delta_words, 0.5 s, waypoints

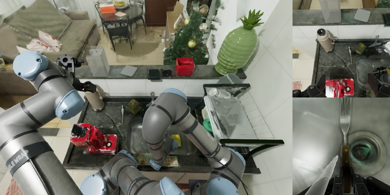R 45 1173 415, 0 100 8, 100 0 -1, 18. L -305 494 432, -1 88 47, 100 2 -1, 87. Camera 1042, -2 79 62, 100 3 0

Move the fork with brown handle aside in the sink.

R left 62 up 17 near 4 tipaway 0 close 18 L right 0
